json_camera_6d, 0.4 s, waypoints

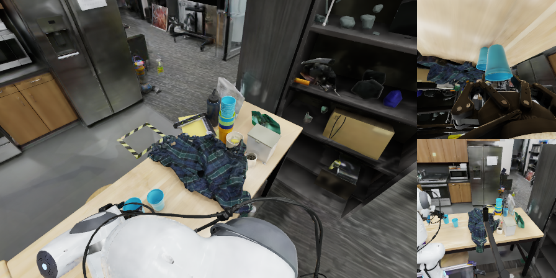R -298 263 753, 17 -3 99, -97 -19 16, 73. Camera 904, 1 -68 -73
{"arm": {"position": [-0.298, 0.263, 0.753], "rotation": [-0.177, 0.982, 0.062, -0.970, -0.185, 0.157], "gripper": 0.073}}

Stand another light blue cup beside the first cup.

{"arm": {"position": [-0.301, 0.307, 0.783], "rotation": [-0.164, 0.986, 0.041, -0.976, -0.168, 0.138], "gripper": 0.060}}
